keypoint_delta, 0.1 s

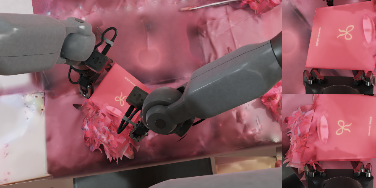R 1 1064 182, -17 98 8, 52 2 86, 80. L -110 1061 287, 17 98 -9, -51 1 -86, 81. Camera 1076, 0 97 24, 100 0 0

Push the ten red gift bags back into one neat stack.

R500499507499502499503498507 L503503493497499493501501501
